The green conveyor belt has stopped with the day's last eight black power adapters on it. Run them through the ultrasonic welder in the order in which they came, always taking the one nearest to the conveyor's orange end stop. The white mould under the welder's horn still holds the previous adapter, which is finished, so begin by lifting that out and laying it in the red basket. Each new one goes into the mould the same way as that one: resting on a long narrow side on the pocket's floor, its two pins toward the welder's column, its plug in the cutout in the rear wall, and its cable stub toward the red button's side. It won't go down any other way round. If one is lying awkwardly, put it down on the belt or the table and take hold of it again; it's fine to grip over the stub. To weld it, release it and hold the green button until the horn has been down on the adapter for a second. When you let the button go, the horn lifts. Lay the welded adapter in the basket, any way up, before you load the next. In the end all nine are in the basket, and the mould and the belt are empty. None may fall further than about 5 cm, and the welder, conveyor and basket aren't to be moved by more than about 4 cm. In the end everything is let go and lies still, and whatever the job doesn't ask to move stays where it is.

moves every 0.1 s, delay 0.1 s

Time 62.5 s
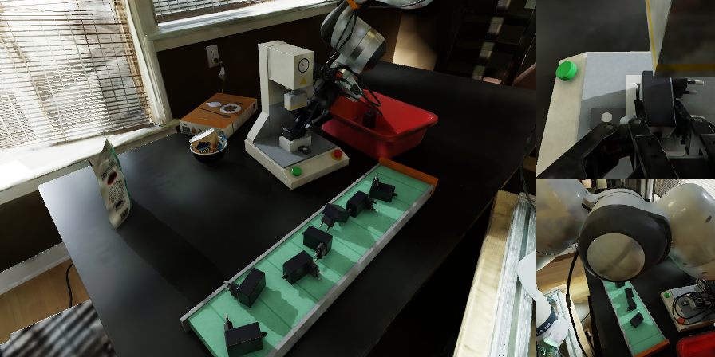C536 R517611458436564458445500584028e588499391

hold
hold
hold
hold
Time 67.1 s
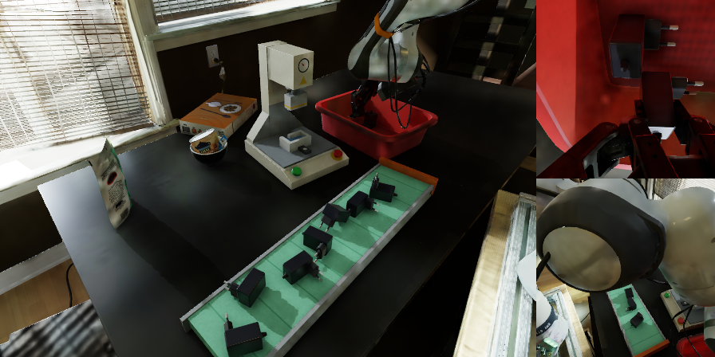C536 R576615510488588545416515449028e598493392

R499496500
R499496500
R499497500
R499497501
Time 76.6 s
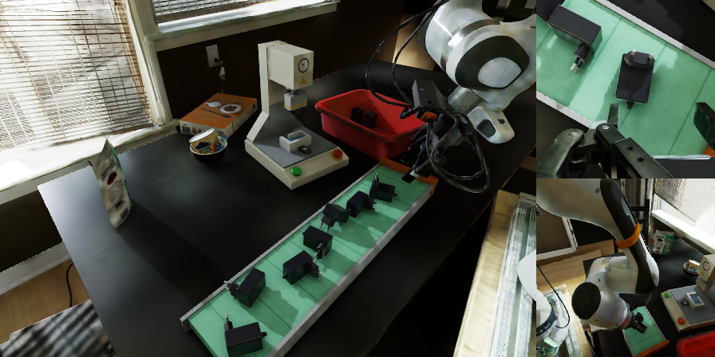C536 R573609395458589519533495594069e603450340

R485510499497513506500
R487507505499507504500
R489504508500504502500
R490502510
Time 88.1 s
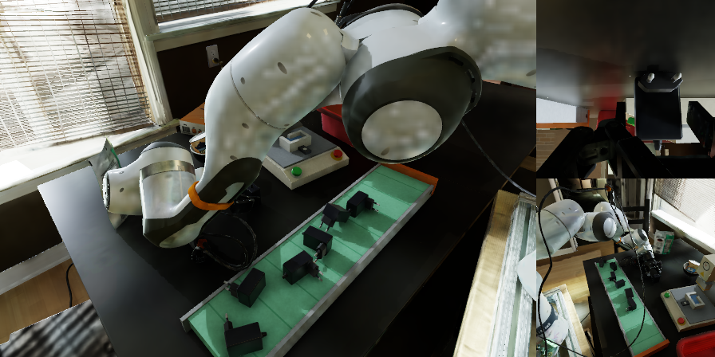C536 R483626403568549554438500578058e533530334

R477480479500498500500
R478481479498495500500
R481485481496492500500
R491488487494487499500
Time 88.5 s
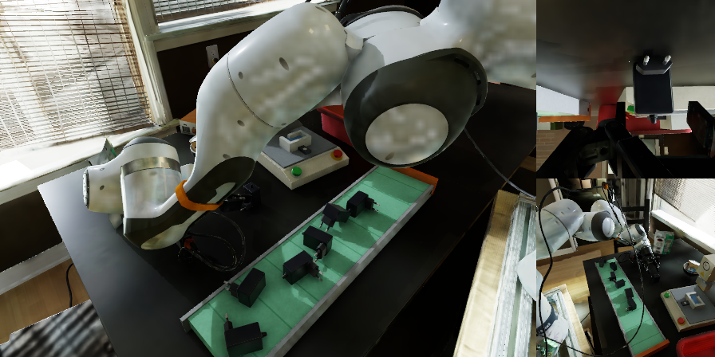C536 R476620397565550557435498576058e533527332

R498488492493483499500
R507486493490479499500
R515483492489476498500
R523480490487472498500
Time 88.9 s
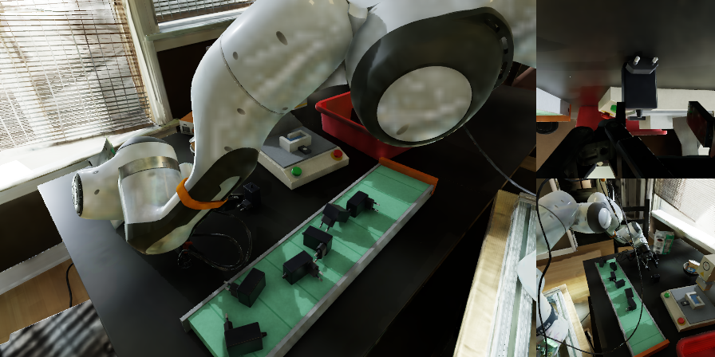C536 R472617397553553566421501562058e535514329

R529479488485469498500
R537480487484466498500
R547484486483464497500
R554489486481462495500
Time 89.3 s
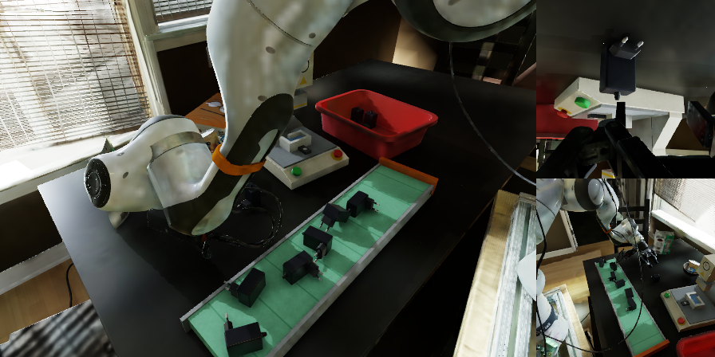C536 R470611397530560574407503535058e540495328

R556494487480460495500
R548495490480459496500
R539493493480458498500
R532495494480459498500
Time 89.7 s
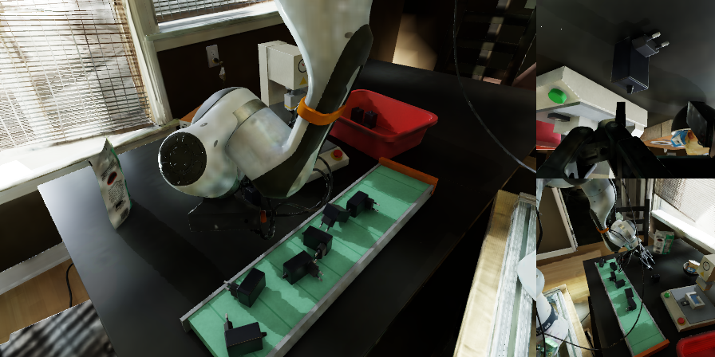C536 R478611396500570571401508493058e551477331

R528499495481460498500
R526503496483464498500
R524507497485468498500
R520508496488476499500
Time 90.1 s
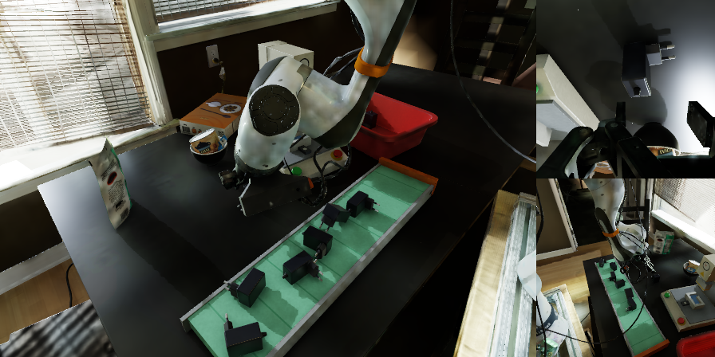C536 R484612398474581553413505450058e559471339

R516508496490482500500
R509506495492488500500
R504505494493492500500
R502505493494496500500
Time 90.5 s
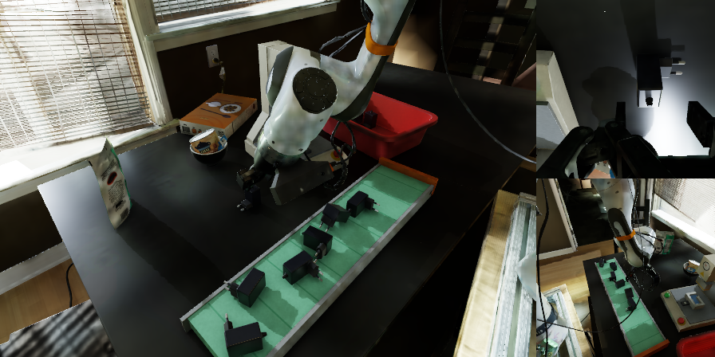C536 R487613398468583545421503439058e560471343

R502505493495498500500
R503505493495499500500
R504505494496500500500
R505505495496500500500
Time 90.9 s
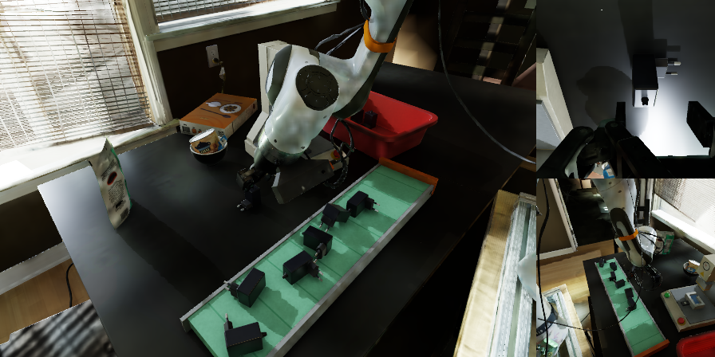C536 R487613397467583544422502438058e561471344

R505505497496500499500
R504503499
R502501500
hold
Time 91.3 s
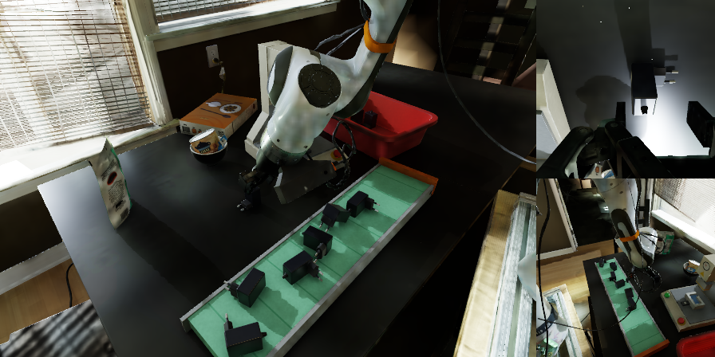C536 R488614397467585541422500438058e561471345

hold
hold
hold
hold
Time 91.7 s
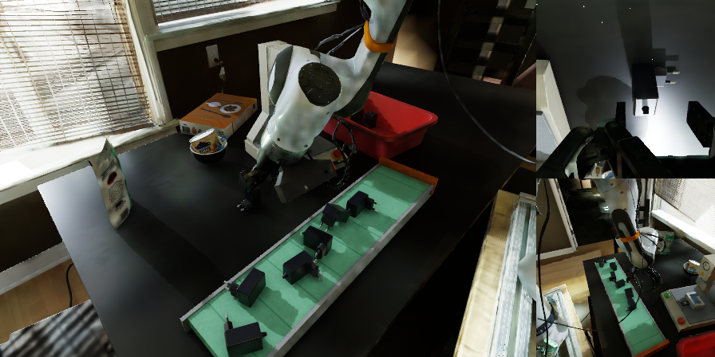C536 R488614397467585541422500438058e561471345

hold
hold
hold
hold
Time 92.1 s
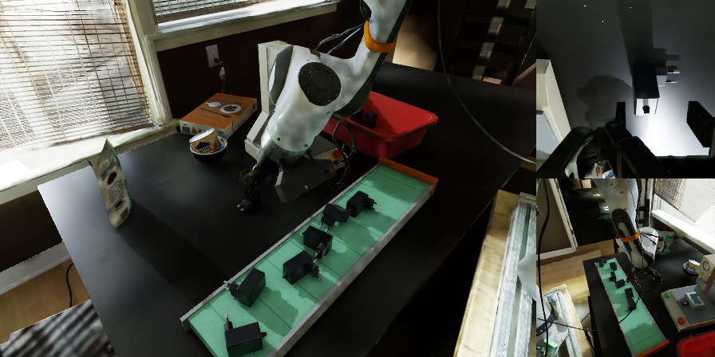C536 R488614397467585541422500438058e560471345

hold
hold
hold
hold
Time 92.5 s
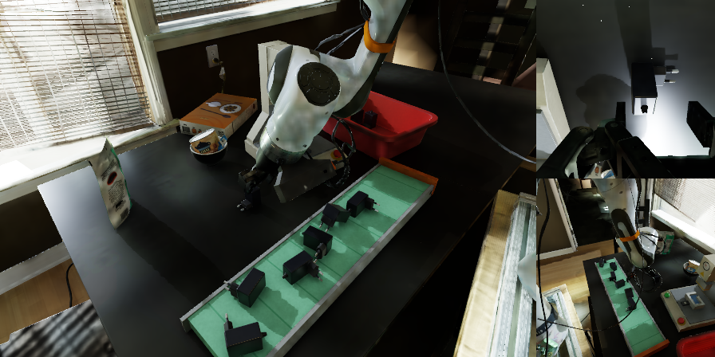C536 R488614397467585541422500437058e560471345

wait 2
R501502500
R501502501
R501505504
R501507506501499501500
R499513510
R496517514
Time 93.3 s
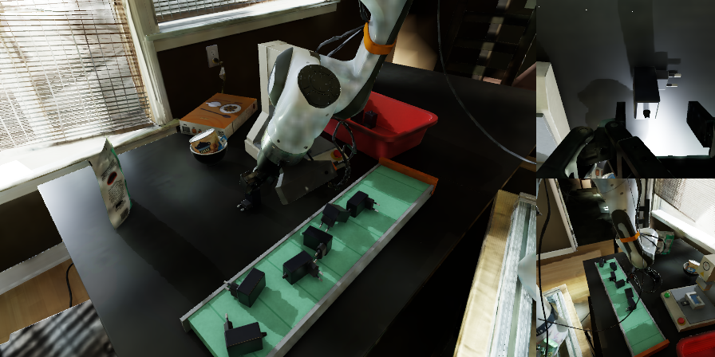C536 R489617397468585541423501436058e560473347

R491522517
R487525517
R486522515
R486518512
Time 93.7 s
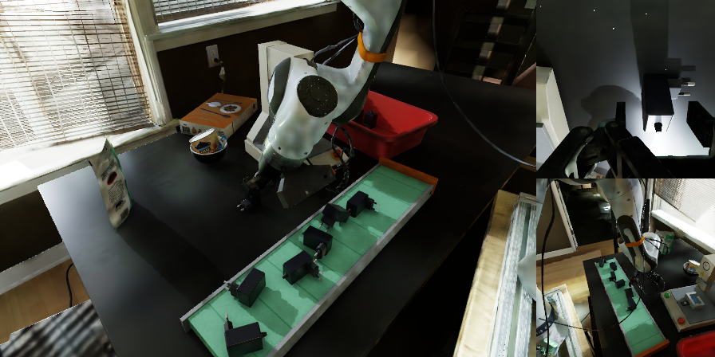C536 R488623401468586541423502436058e558477350

R488510508
R490504506
R492500505501501503500e503503509
R493499505501501503500
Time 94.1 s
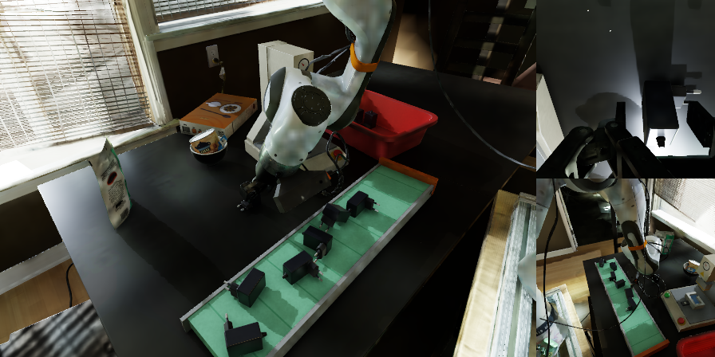C536 R486625402468585541423502436058e557480353

R495499505
R497499504
R498499503500500501460
R498500501500500501460
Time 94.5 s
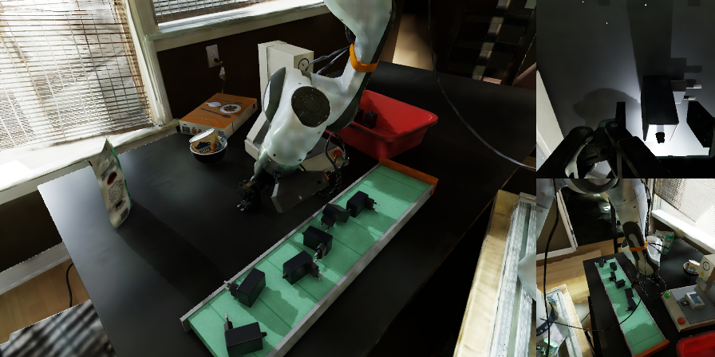C536 R486625403467585542423501437055e557480354

R499500499500500500460
R499501498500500500460
R500501499500500500463
R500501499500500500472
